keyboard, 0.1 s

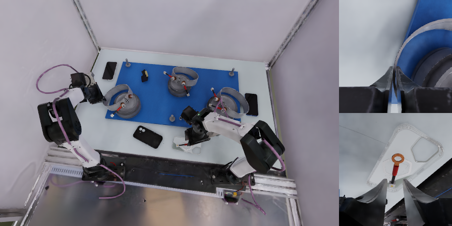R 88 890 308, 0 100 0, 30 0 -96, 26. L -382 881 558, 14 81 57, 93 -30 20, 5. Camera 937, -1 88 47, 100 1 0

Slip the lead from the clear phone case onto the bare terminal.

R> f1 x1 L> x5
